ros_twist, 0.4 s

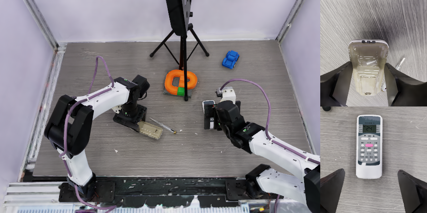R 265 -194 80, 78 8 -62, 9 -100 -1, 83. L 257 121 44, 2 9 -100, 92 -38 -2, 49. Camera -177 12 958, 49 2 -87, -1 -100 -3

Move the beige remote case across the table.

right_twist: {linear: {x: 0.000, y: 0.000, z: 0.000}, angular: {x: 0.00, y: 0.01, z: -0.02}}
right_gripper: {position: 0.083}
left_twist: {linear: {x: 0.082, y: 0.111, z: -0.003}, angular: {x: 0.00, y: 0.00, z: 0.68}}
left_gripper: {position: 0.030}
